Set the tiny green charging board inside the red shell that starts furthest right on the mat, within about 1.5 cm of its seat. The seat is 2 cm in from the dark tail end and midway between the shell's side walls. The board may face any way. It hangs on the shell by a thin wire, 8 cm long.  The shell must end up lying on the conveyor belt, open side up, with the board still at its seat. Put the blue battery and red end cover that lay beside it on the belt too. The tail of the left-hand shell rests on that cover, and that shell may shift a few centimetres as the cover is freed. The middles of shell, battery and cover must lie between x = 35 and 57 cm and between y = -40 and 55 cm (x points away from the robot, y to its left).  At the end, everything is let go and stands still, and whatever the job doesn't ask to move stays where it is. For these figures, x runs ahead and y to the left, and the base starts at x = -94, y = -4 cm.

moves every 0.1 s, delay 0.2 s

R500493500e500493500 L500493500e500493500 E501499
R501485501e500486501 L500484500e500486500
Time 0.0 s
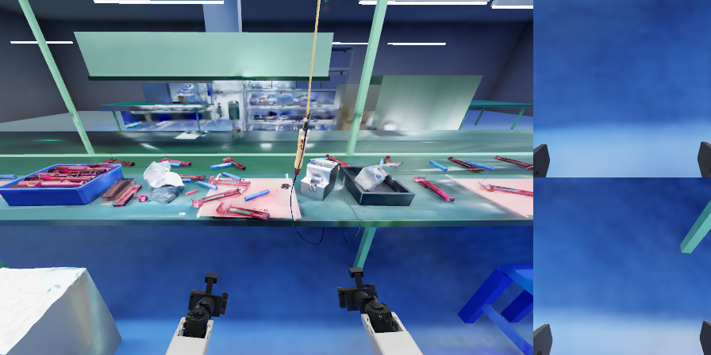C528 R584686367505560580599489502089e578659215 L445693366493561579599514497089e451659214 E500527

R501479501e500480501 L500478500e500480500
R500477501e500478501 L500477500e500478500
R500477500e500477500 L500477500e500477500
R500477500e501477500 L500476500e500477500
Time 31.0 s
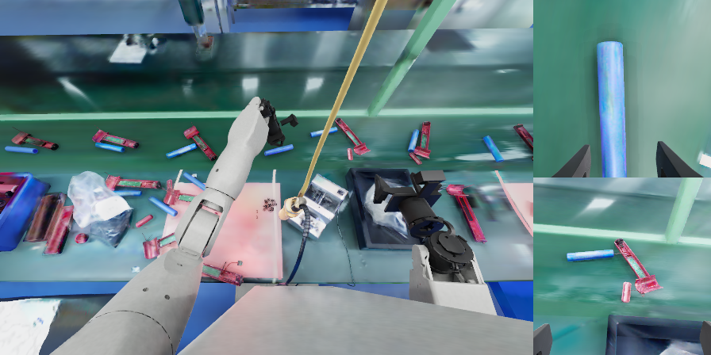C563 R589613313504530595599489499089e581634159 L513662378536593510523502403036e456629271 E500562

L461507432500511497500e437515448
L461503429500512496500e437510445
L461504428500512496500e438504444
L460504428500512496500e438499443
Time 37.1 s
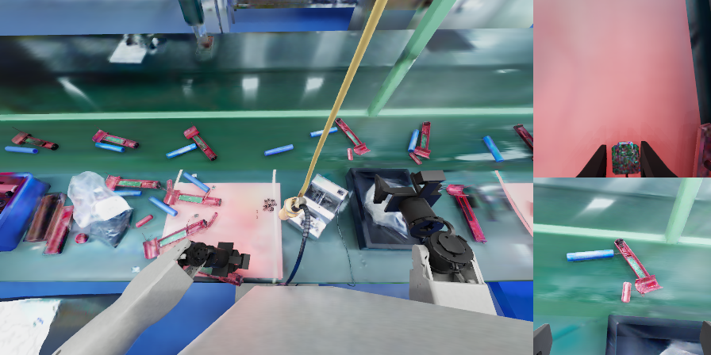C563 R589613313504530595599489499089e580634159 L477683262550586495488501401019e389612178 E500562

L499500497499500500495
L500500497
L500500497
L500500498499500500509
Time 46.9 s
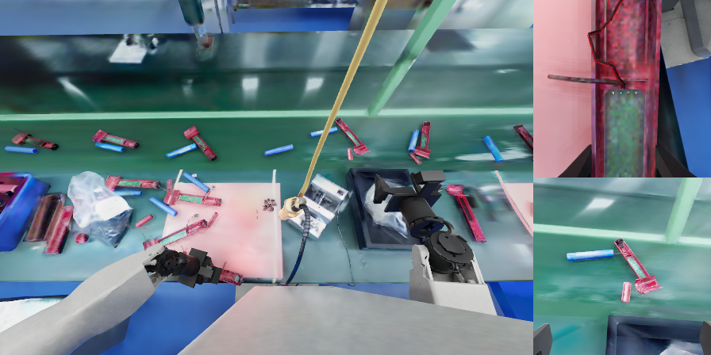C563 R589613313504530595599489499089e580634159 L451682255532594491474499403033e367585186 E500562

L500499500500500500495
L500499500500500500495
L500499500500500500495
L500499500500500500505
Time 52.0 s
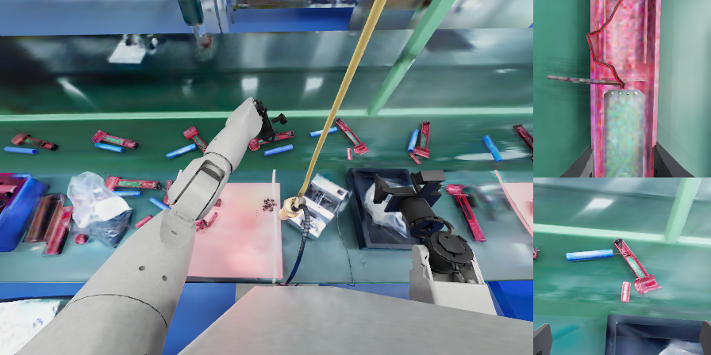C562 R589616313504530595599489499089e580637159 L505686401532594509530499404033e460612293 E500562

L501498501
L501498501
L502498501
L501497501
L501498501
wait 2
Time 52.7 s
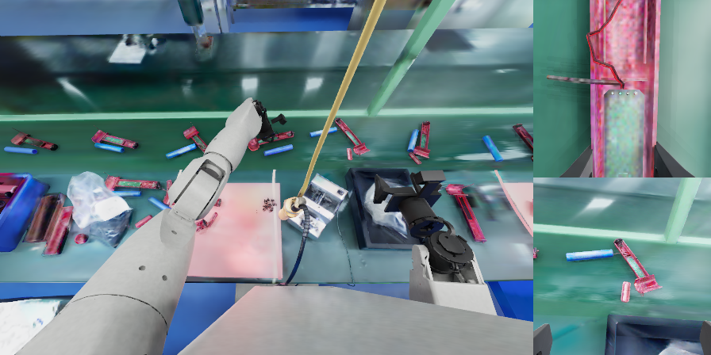C562 R589616313504530595599489499089e580637159 L505686401532594509529499404033e460612294 E500562

hold
hold
hold
L500499500500500500517
L500499500500500500517
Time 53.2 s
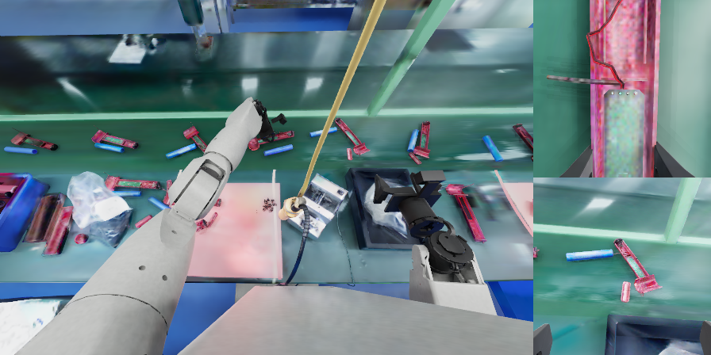C562 R589616313504530595599489499089e580637159 L505685401532594509529499404033e460612294 E500562

L500499500500500500512
hold
hold
hold
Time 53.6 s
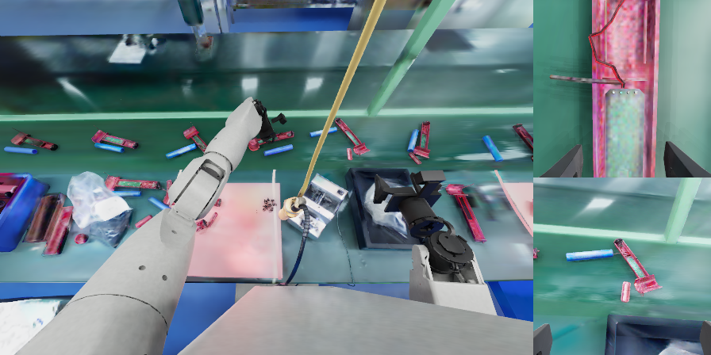C562 R589616313504530595599489499089e580637159 L505685402532594509529499404049e460612294 E500562

hold
L500490499
L501481499
L504469502501499498500
L505464504502499495500
L506470503502500494500
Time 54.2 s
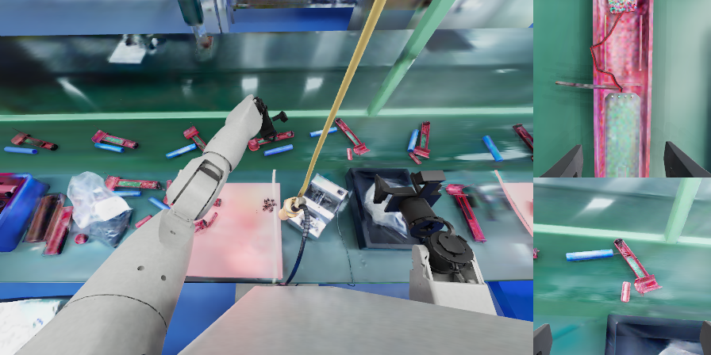C562 R589616313504530595599489499089e580637159 L507679402533594510529500404049e458612293 E500562

L506479502502500495500
L503493498
L500501497
L498503497
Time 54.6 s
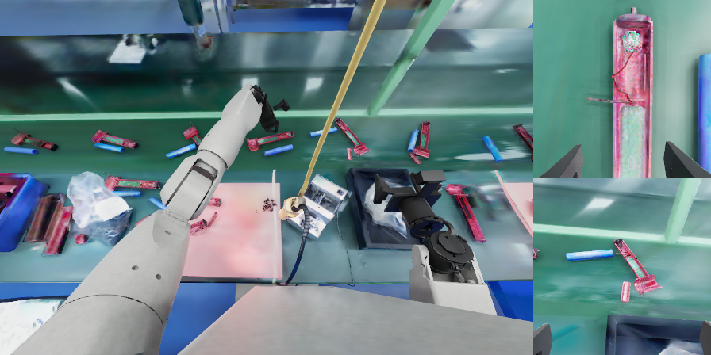C562 R589616313504530595599489499089e580637159 L509669404539591514529502404049e456612293 E500562

L498501498
L499500498
L498501498
L499501499
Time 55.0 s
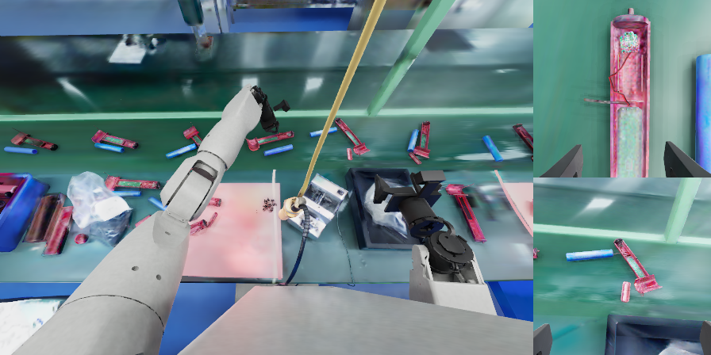C562 R589616313504530595599489499089e580637159 L509669404539591513529502404049e456613293 E500562

hold
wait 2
L496497493
L492495486
L482494473
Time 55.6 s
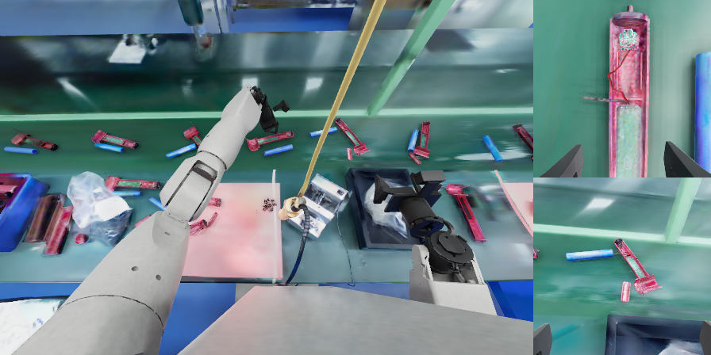C562 R589616313504530595599489499089e580637159 L509669403539591513530501404049e453614291 E500562

L474495463
L471497459
L471499461
L477498471501503501495
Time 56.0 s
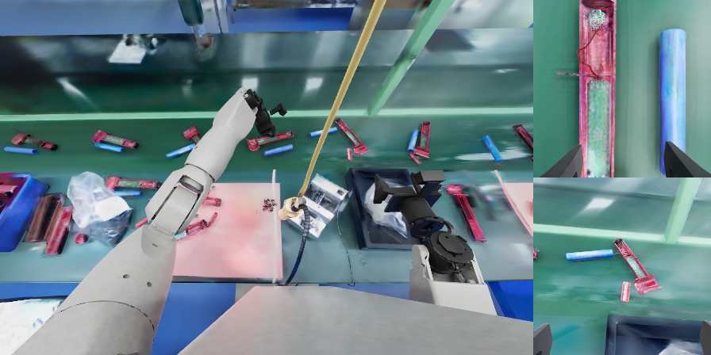C562 R589616313504530595599489499089e580637159 L502666391539591513529501404049e442620284 E500562

L484498478502507501495
L485498480504514503490
L485496477505519505492
L480496472507525507495
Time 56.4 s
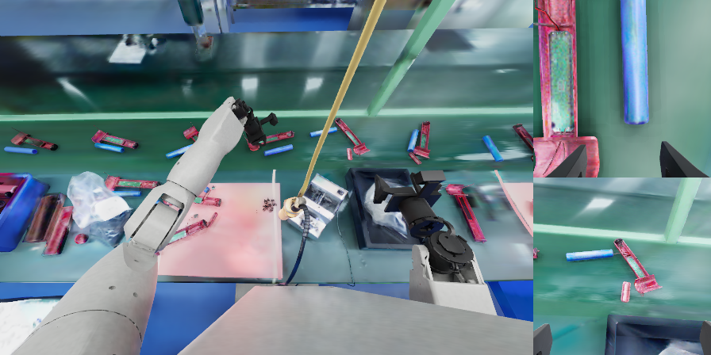C562 R589616313504530595599489499089e580637159 L496665380539591511520503402041e429624275 E500562

L475499469508528507500
L472500466508529508500
L472501466508529508500
L474500466508529508500
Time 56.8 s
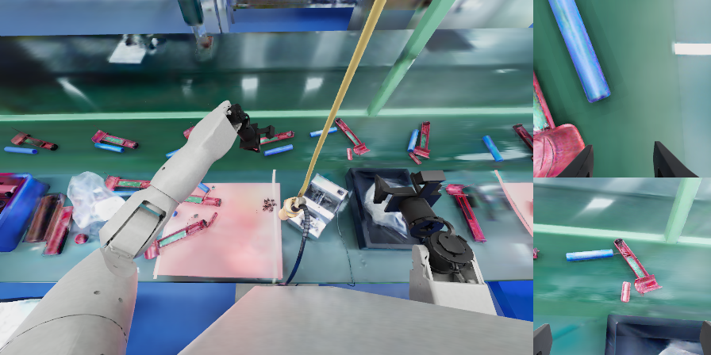C562 R589616313504530595599489499089e580637159 L489664368535594506482513403036e417621271 E500562

L474499465508529507500
L474500465508529507500
L473500465508530508500
L474500465508530508500
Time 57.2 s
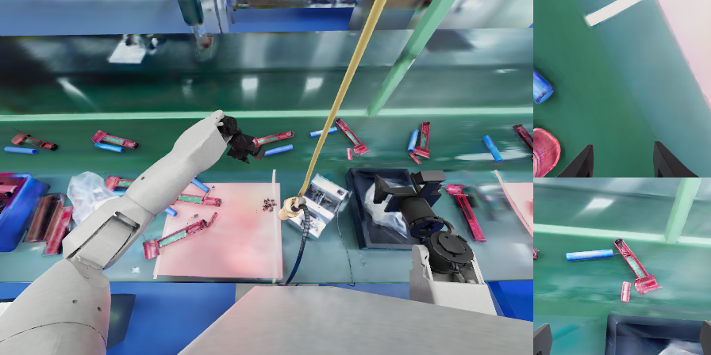C562 R589616313504530595599489499089e580637159 L481664354528596503443519420036e403617264 E500562

L475499466508529507500
L475499466508529507500e464475480
L474499465508530508500e465474479
L473498466508530508500
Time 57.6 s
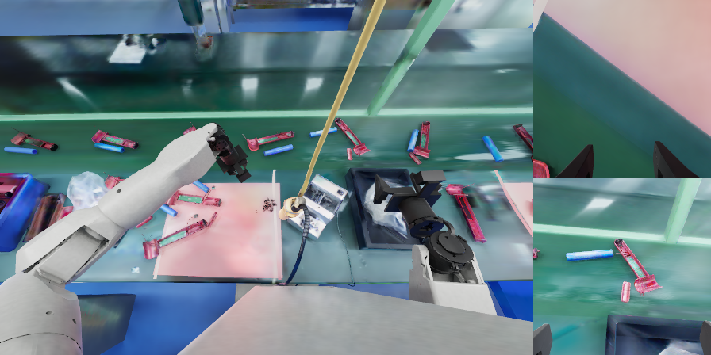C562 R589616313504530595599489499089e580637159 L473665342520598503416519449036e392611257 E500562

L474496468509529507500
L476498467508528507500
L477501464506527507500
L478501464505525506500
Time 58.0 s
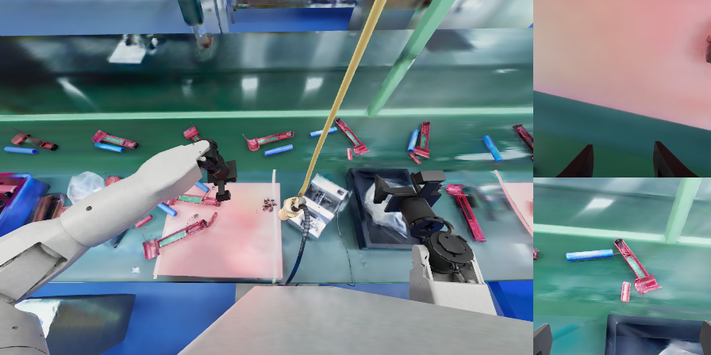C562 R589616313504530595599489499089e580637159 L463664328512599510401513495036e379601247 E500562

L476500465506524506500
L478502470505521506500e477466482
L482503474504518506500e481468488
L486499481503511503500
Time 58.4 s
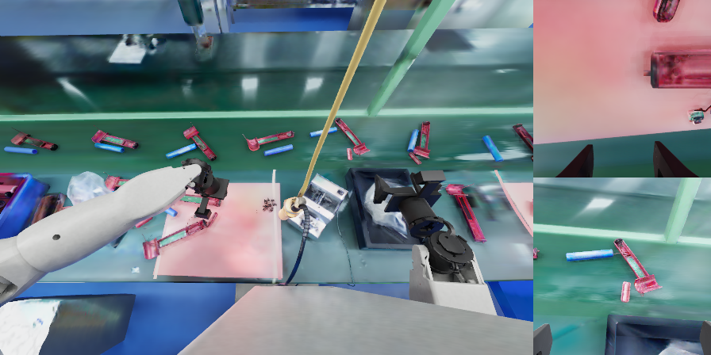C562 R589616313504530595599489499089e580637159 L455666314508599515404504528036e370592239 E500562

L485494490504505502500
L487507484
L487517482
L493521486e497493498
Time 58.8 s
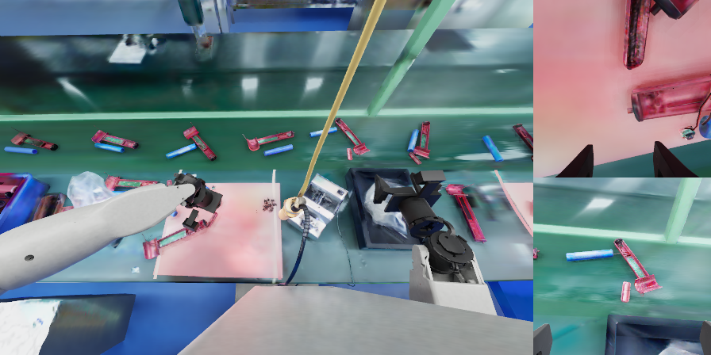C562 R589616313504530595599489499089e580637159 L450666308507598517408500538036e365585234 E500562

L497519493e500497504
L499506506
L498496513
L500496506
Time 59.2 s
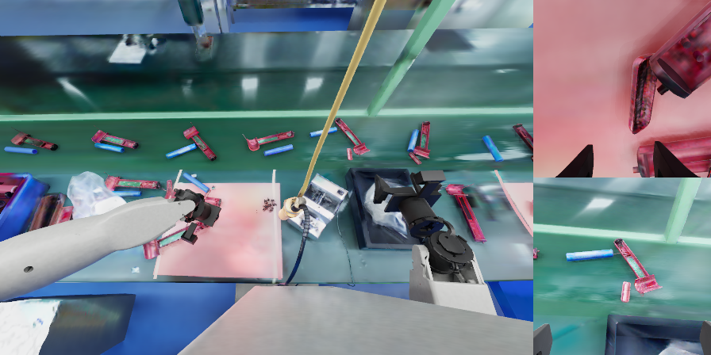C562 R589616313504530595599489499089e580637159 L449675301507599513408502539036e364583232 E500562

L500499502
L500499502
L500499502
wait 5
L499505499
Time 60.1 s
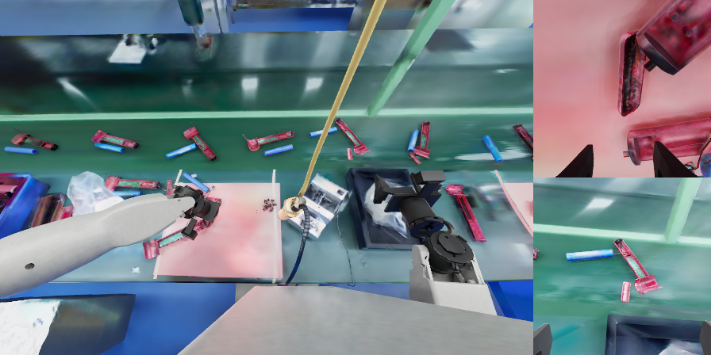C562 R589616313504530595599489499089e580637159 L449674304507598516408500539036e364583233 E500562

L497512498
L496520496500499501500
L496524494
L499522494
L501517496e502502506
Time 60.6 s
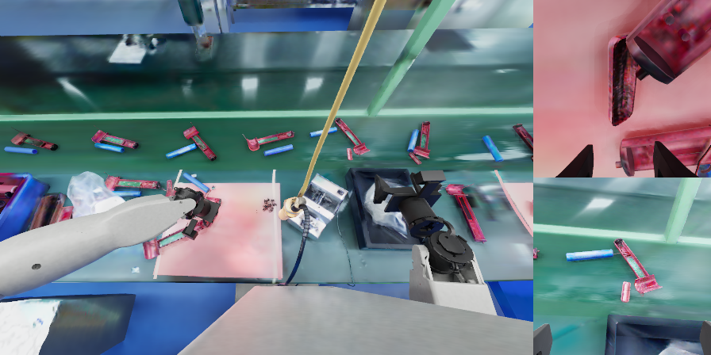C562 R589616313504530595599489499089e580637159 L447680305506598517407499538036e365584233 E500562

L501511499e501499507
L500506503
L500499508
L500499503
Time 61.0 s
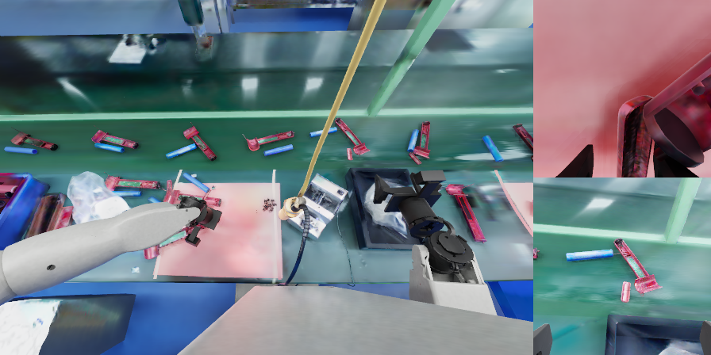C562 R589616313504530595599489499089e580637159 L447686301506599515408500538036e365586234 E500562

L501499499500499500495
L500499499500499500495
L501499499500500499492
L501499499500500500492
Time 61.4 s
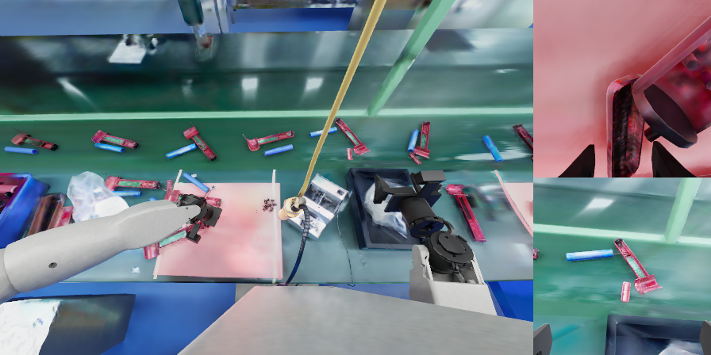C562 R589616313504530595599489499089e580637159 L447686304506598517407500538032e366586235 E500562

L499499499500500500492
L500499499500500500492
L499499500500500500492
L500499500500500500492
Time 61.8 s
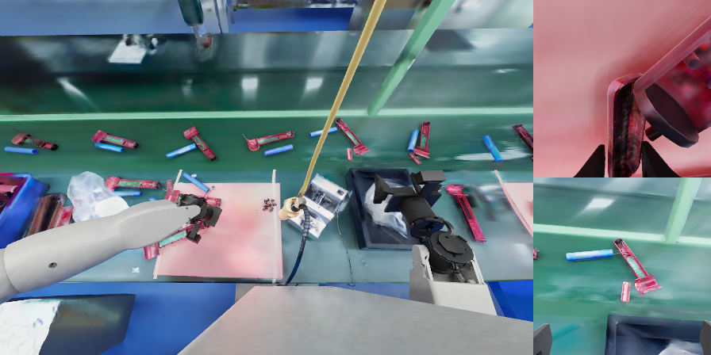C562 R589616313504530595599489499089e580637159 L447686304506598517407500538021e366586235 E500562

L500499500500500500492
L500499500500500500495
L500499500500500500495
L500499500500500500506
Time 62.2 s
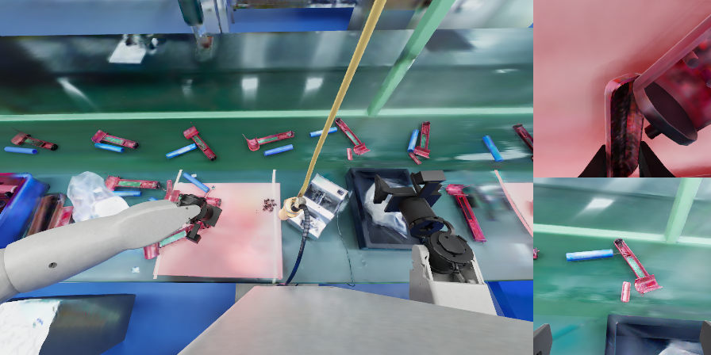C562 R589616313504530595599489499089e580637159 L447686304506598517407500538018e366586235 E500562

hold
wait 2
L505499497
L511498495
L516496493
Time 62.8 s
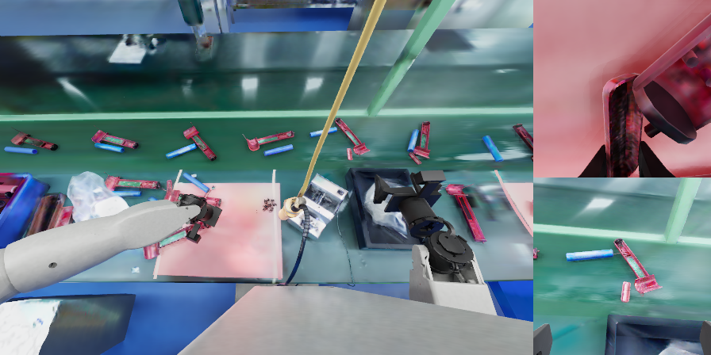C562 R589616313504530595599489499089e580637159 L447686304506598517407499538018e366587235 E500562

L521495491
L516486493
L511477495
L505468500e494483505
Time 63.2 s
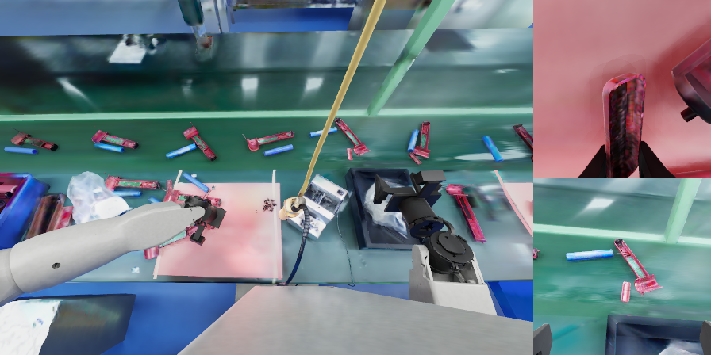C562 R589616313504530595599489499089e580637159 L453684301506598517407500537018e366587236 E500562

L499462508e493479506
L496466524501495501500
L497474534501489500500
L498489548501484500500
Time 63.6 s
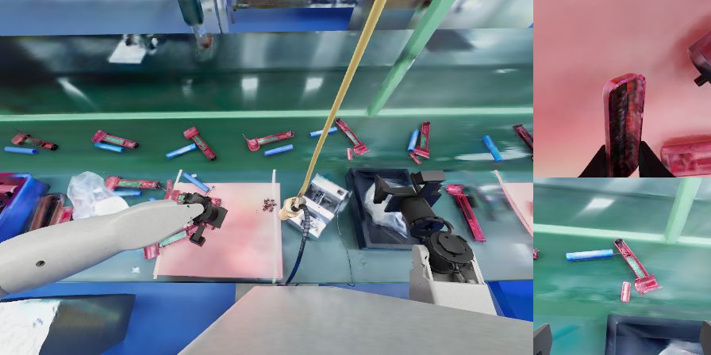C562 R589616313504530595599489499089e580637159 L454672302506599516406500535018e366585238 E500562

L499497558501481500500
L500500568501479500500
L502497573501478499500
L502497575501477499500
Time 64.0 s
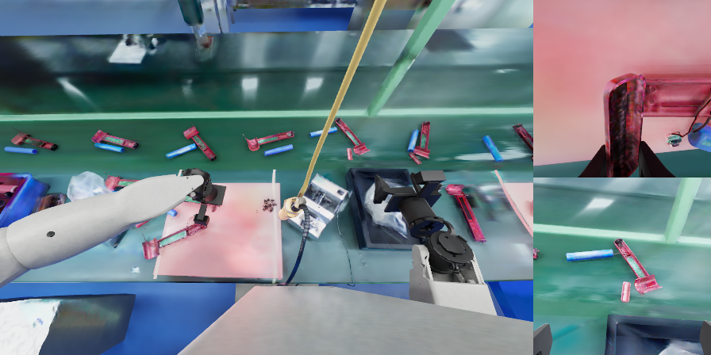C562 R589616313504530595599489499089e580637159 L452670322501599517400500510018e371588247 E500562

L502497575501477499500
L502498574501477500500
L502498574501477500500
L503497572501477499500
